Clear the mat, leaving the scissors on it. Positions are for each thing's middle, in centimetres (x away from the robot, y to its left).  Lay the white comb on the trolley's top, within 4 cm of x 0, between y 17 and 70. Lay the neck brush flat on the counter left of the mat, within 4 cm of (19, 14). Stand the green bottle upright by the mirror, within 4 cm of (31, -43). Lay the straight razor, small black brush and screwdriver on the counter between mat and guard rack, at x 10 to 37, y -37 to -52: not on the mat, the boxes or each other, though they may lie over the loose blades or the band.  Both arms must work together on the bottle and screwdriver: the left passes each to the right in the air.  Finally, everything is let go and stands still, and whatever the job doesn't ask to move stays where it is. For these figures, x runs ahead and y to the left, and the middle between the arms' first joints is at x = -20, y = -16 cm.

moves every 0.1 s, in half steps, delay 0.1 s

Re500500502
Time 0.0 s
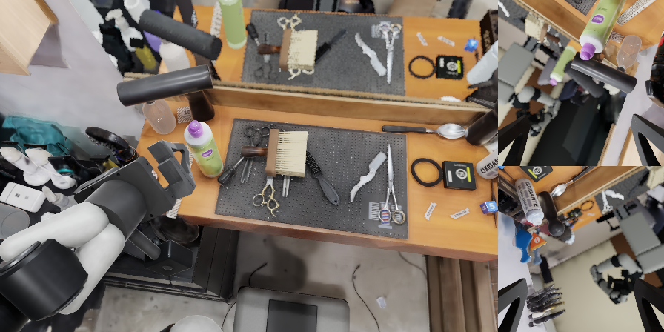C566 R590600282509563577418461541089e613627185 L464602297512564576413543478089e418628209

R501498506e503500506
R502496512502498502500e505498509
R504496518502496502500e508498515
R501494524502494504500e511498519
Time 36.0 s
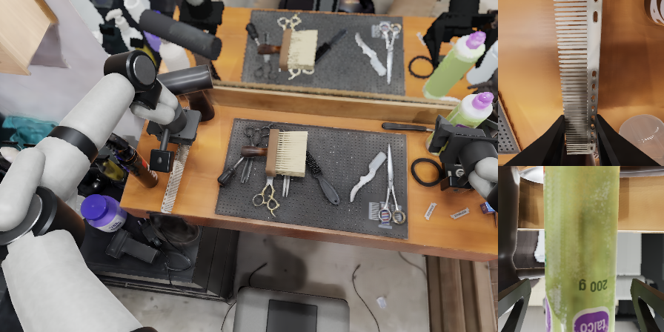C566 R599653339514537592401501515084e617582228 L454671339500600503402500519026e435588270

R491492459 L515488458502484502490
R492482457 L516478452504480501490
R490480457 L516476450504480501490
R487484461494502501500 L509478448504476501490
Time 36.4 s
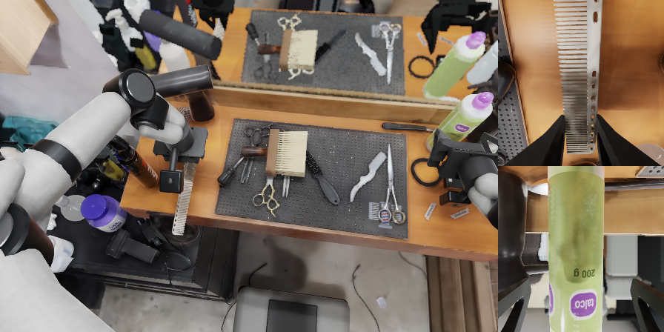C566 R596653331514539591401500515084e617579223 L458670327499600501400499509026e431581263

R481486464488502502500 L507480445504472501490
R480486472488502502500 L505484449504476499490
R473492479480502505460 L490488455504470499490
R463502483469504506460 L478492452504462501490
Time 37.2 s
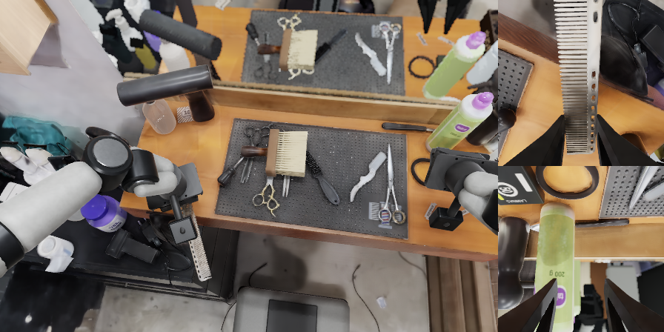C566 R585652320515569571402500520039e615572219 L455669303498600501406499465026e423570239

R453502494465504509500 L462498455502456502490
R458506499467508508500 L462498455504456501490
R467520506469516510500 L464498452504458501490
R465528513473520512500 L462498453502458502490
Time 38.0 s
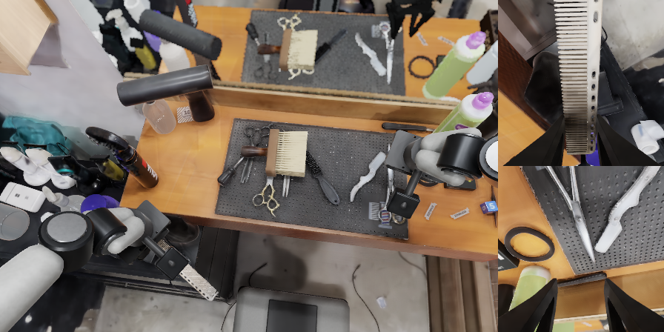C566 R570660320511594532408497540039e612576237 L441671283496600500436498423026e421567215

R487522510485518508500 L440526502504484499490
R482526514483520510500 L425534494502480502490
R485516506491510505500 L457522495500488500490
R487518506491510505500 L457522495500490500490
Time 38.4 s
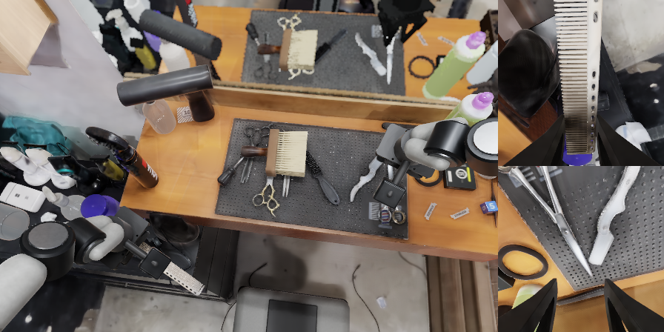C566 R567664322509597521413497550039e610580244 L430675282496600501446499416026e421567214

R487520510487516506500e495530525 L443528499502488500490
R481526512483518508500 L427534495502484502490
R482522504489510507500 L456524500502490500490
R488518504491510505500 L458524499502490500490
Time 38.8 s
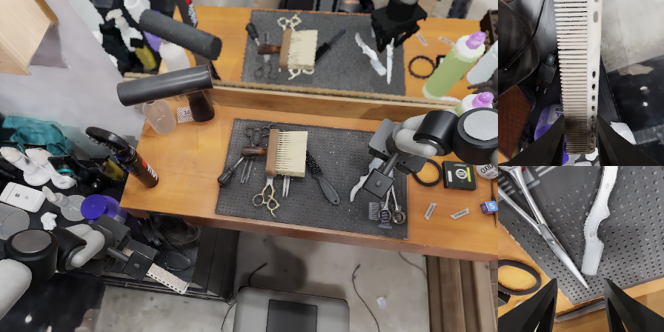C566 R564668324507599512418498558039e609585248 L418681279496600500454498411026e420568217

R489516506489512506500 L448530501502488500490
R489516509489514506500 L429534499500484502490
R489512506493508505500 L454522502502490500490
R494508503496504502500 L460524505502492500490
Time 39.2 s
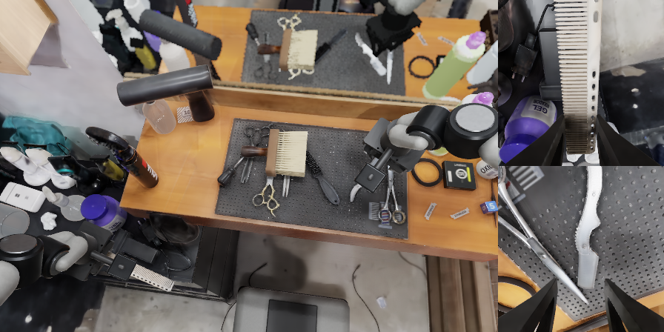C566 R562670325504600505423500563039e607588251 L409686278496600499462498408026e420569221

R498504502 L450532504502490500490
R496502502498504502500 L432538505502488502490
R499502504 L460526503502492500490
L469532508
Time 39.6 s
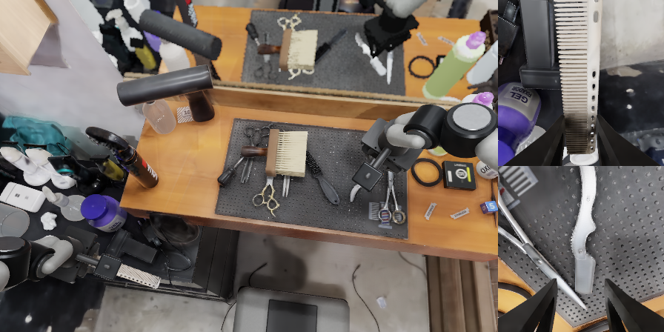C566 R561672325503600503424500565039e607589252 L397692277495600499470498405026e419573228

L464544517502498498490
L453548514
L461554513
L466554515
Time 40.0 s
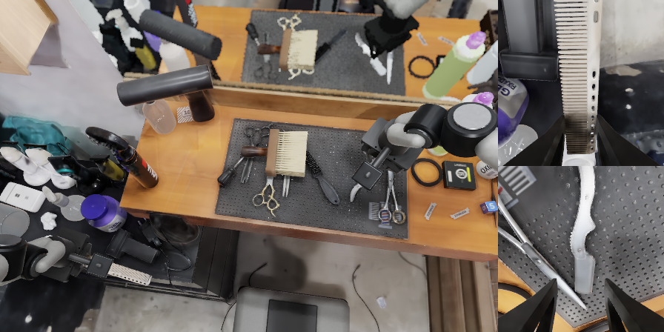C566 R561672325503600503424500565039e607589252 L389700278496600499471498404026e418579236

L470550514
L483534510
L485528512
L485526512
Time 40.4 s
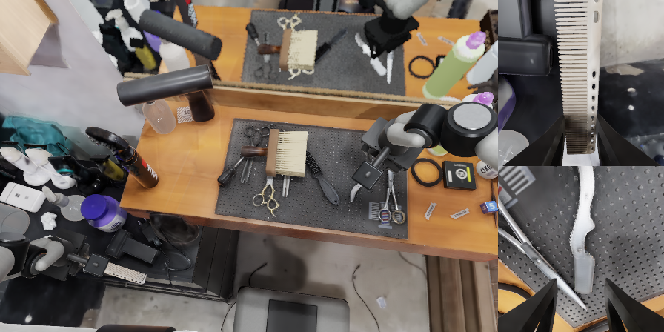C566 R562672325503600503424500565039e607589252 L384707279496600498471497404026e418587243

L483524510
L489520509
L489516511
L491514511
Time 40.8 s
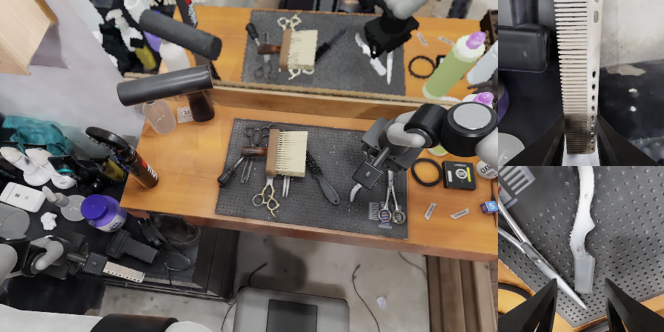C566 R562672325503600503424500566039e607589252 L381712280496600499472498404026e418593247

L493512509e496514502
L493512507e496514501
L492514501
L489512491
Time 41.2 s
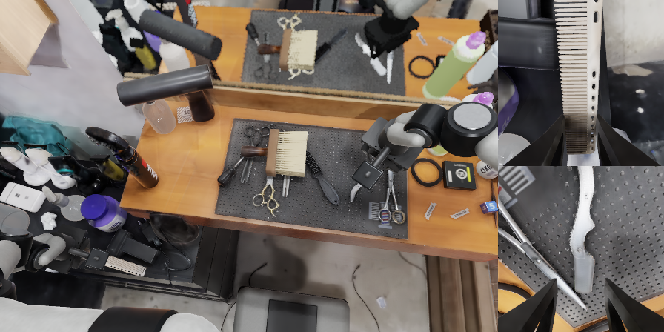C566 R562672325503600503424500566039e607589253 L381714283497600500472500404026e418596248

L488504502
L499500510
L499502508
L499500506
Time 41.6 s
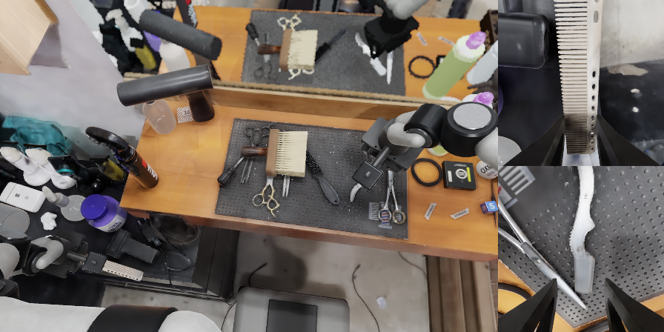C566 R562672325503600503424500566039e607589253 L379715281497600499472498404026e418597248

L499500506
L499500504
L499500506
hold
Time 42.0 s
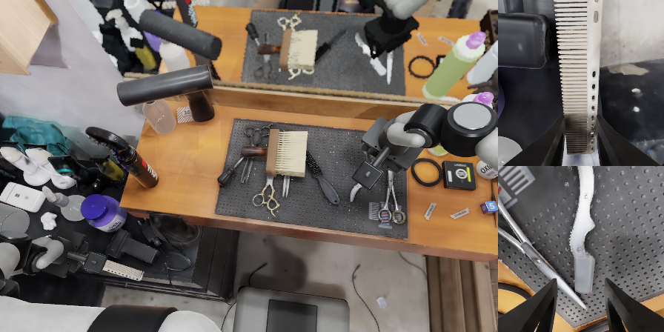C566 R562672325503600503425500566039e607589253 L379715282497600499472499404026e418597248

hold
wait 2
R500506500500500500495
R498510502500500500495
R499514504
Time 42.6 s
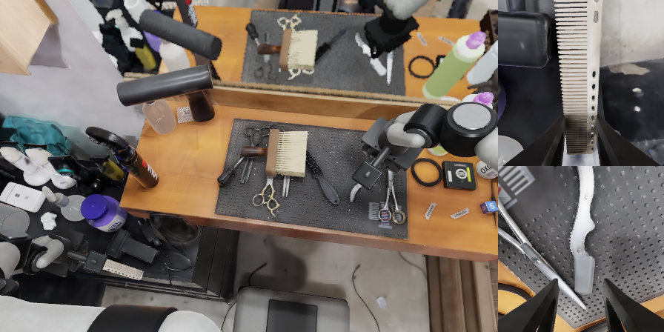C566 R561672325502600502425500566036e606589253 L379715282497600500471499404026e418597248

R499514504
R501514504
R501512506
R501514504
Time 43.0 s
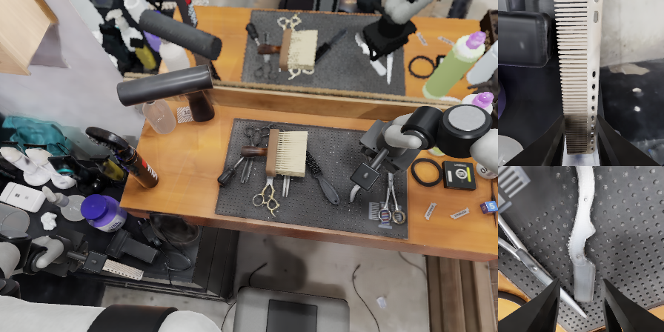C566 R561675325503600501425501566034e606591254 L379715282497600500471499404026e418597248

R499516504
R498514502
R498512502
R500512502
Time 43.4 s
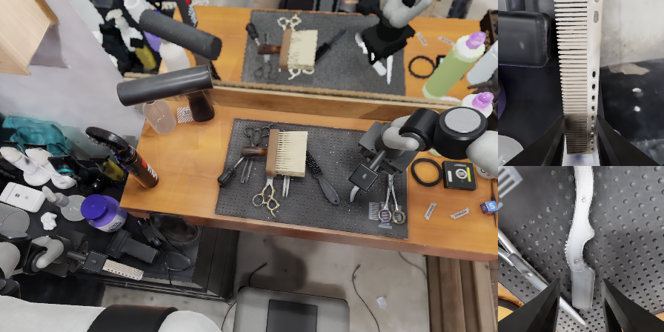C566 R561677326502600502425501566034e606592254 L379715282497600500471499404026e418597248

R500512502
R500510502
R500508502
R500510502
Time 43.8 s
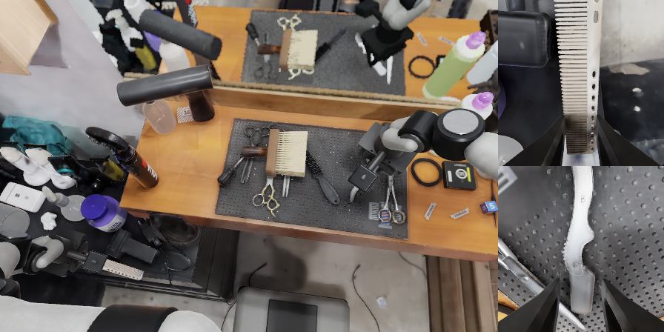C566 R561678326502600502425500566034e606593254 L379715282497600500471499404026e418597248

R500510502
R498510500
R498510500
R500510500
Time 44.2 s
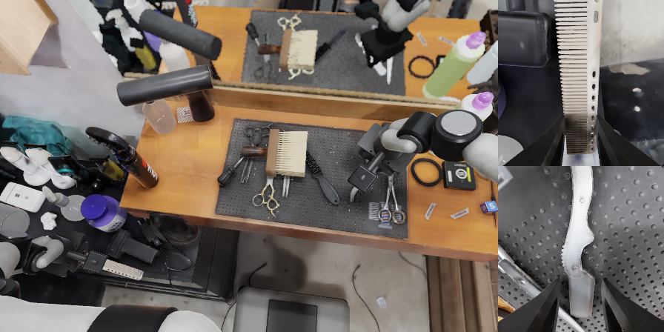C566 R561680326502600502425500566034e606594255 L379715282497600500471499404026e418597248

R500510502
R500500500500500500500
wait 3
R500500502500500500465
R500500502500500500465
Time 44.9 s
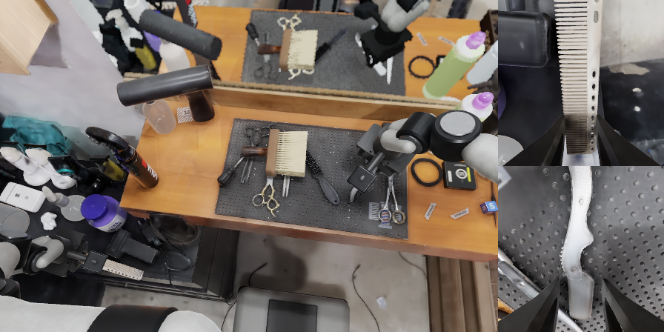C566 R561680326502600502425500566028e605594255 L379715282497600500471499404026e418597248

R500502500502500500480
R500502500500500500480
R500502500500498500480
R500486498
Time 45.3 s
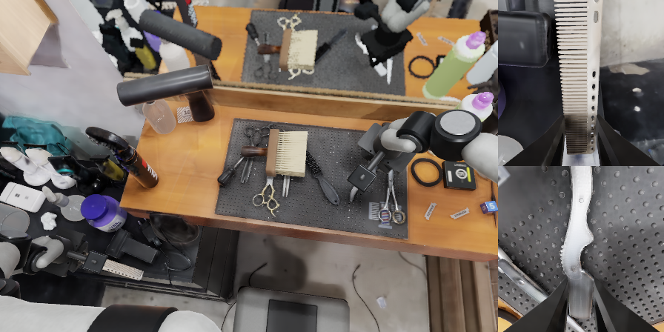C566 R561680326502600502425501567020e605594255 L379715282497600500471499404026e418597248

R500472500
R500444500
R502424502
R501444504
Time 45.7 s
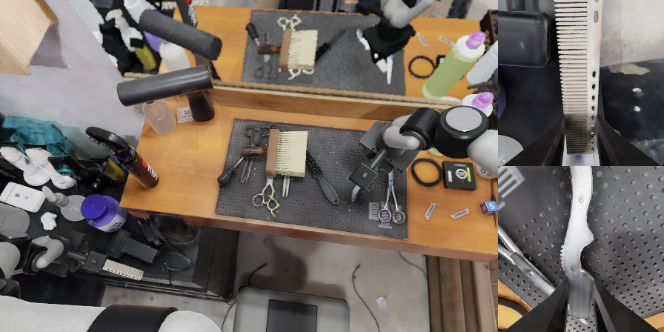C566 R562675326502600501425501567020e606592254 L379715282497600500471499404026e418597248

R503474506
R502496498
R501500496
R499498496
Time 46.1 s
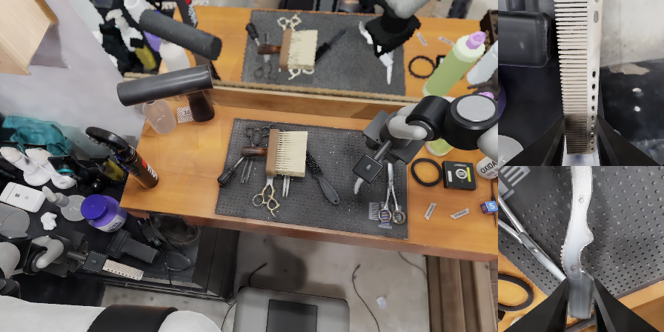C566 R562669327502600503425500567020e606588253 L379715282497600500471499404026e418597248

hold
hold
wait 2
R509498493500506500490 L504508498
R518498486500512500490 L508518499
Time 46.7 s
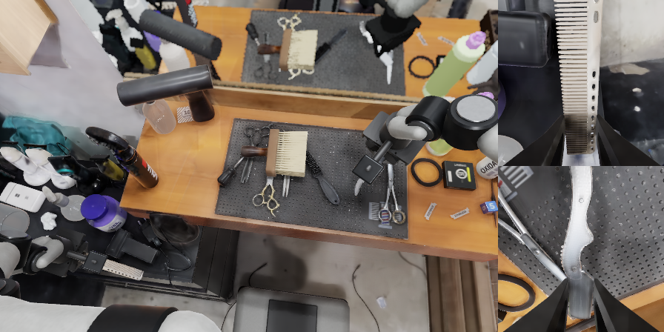C566 R562669326503600502425501567020e607588252 L379715282497600500471499404026e418598248

R541496473502526500490 L512532498
R554492463502534500490 L510540501
R561488460504538499490 L504536501
R562488462504538499490 L502528502
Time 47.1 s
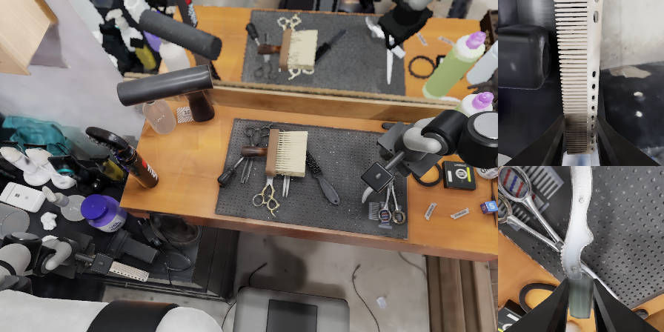C566 R569669319503600500438502579020e610585246 L381721281497600500471499404026e419601250

R541490476504526499490 L498516500
R541490476504526499490 L498510500
R548490468504532499490 L496508502
R541492473502524500490 L498506502
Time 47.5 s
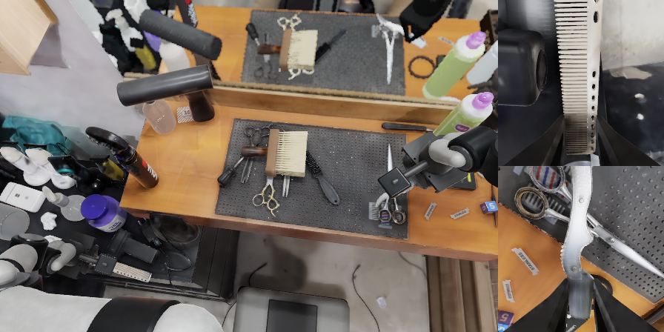C566 R578668311503600500456501590020e614580237 L381724281497600499471499404026e419605251

R547492476502526500490 L500504502502498500514
R548492468504534499490 L502500502502500500510
R539494475504526499490 L500500502500500502509
R543502472502526500490
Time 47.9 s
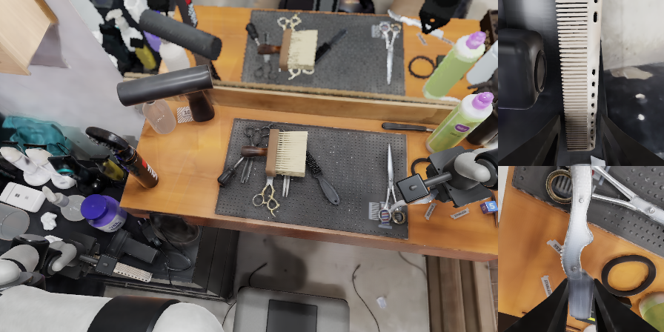C566 R585667305503600499473502596020e616577229 L381725281497600500471499404035e420606251

R544506464504534499490
R534504469504526498490
R536510467502526498490 L502488498
R538512465504532499490 L500476498
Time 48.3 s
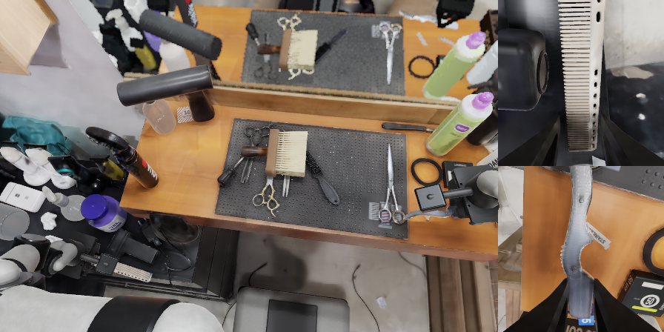C566 R594669297503600498494502600020e617575222 L382725282497600500471499404035e420605251

R531510472504524499490 L494476501
R536516465502524498490 L492454503
R535520461502530500490 L504436498
R528518468500524500490 L501444504
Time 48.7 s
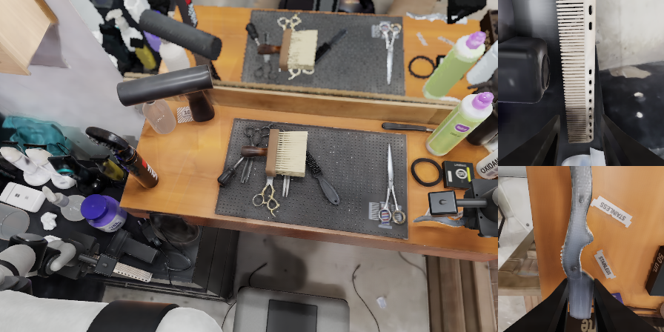C566 R600671290503600500512500599020e617574217 L384720281497600499470498405035e419599249

R523520477500516498490 L503444506
R517520488502512498490 L528444496
R515522488502512500490 L538438497
R511524491502508500490 L529434504
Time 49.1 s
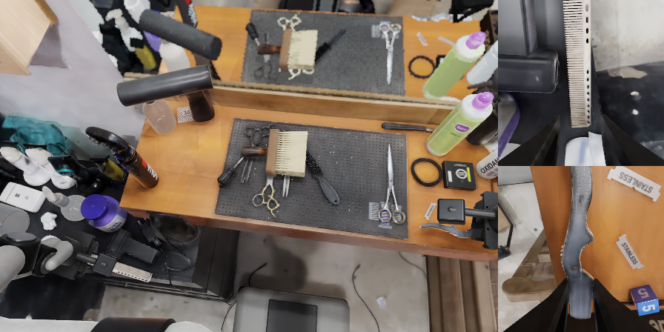C566 R603675285503600499523501597020e617574215 L388709280497600499470498405035e418588243

R510524497 L534436498
R506524499 L542440495
R506516501 L526456501
R504512501 L526458501
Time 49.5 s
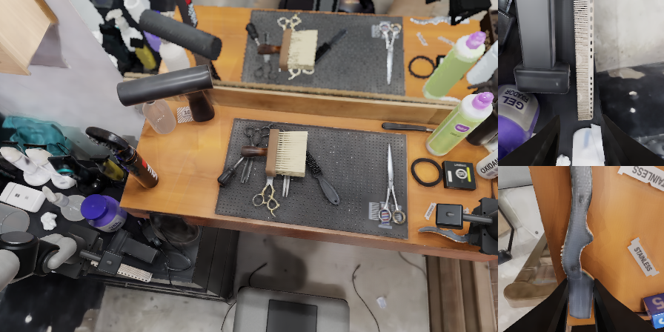C566 R604678284502600499525500597020e618575215 L396698280497600500470499405035e418577234

R504510503 L540452495
R506510503 L552444499
R506508503 L527460503502496500500
R506506503 L531468504502494500514
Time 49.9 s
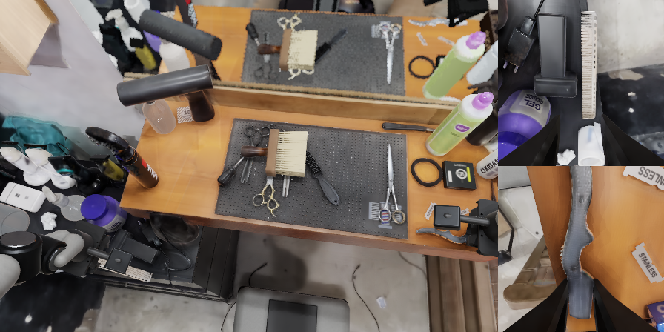C566 R604680284502600499525501597020e618576216 L405689280497600500470499405035e419572225

R504504503 L547466502500494502514
R504504503 L566458508500496500508
R506504503 L537470509
R506504503500500498514 L535474506
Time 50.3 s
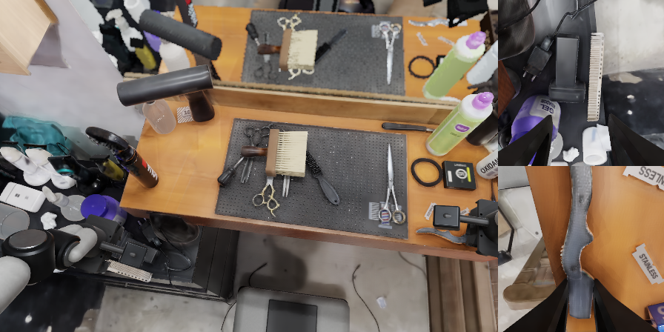C566 R604680284502600499525500597020e618576216 L415683281496600501472499404048e420569220

R504502501500500498510 L549470506498494500500
R502500500500500498509 L568464513
L544474510
L539474509502496500500
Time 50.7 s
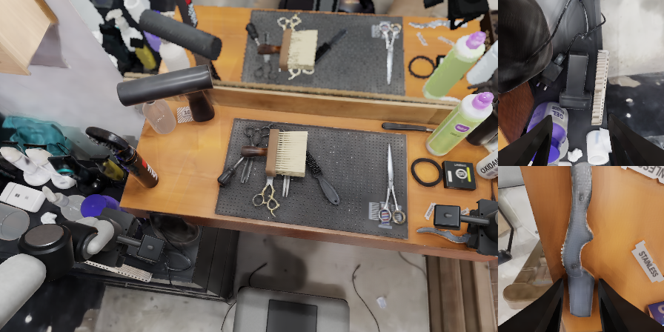C566 R604681284503600499526500597029e618577216 L425678283496600500474499403048e420567216

L550468510500494500500
L566464512500496498500
L543476508
R500490500 L542474513500498500500
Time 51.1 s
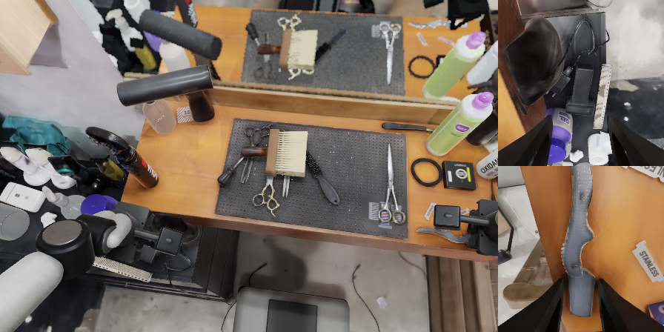C566 R604681284503600499526500597029e618576216 L434673284497600500477499403048e421567215

R500480500 L555470517500496502500
R502474502 L574464525
R500480502 L548478516500500498500
R500472502 L540486525500498498500
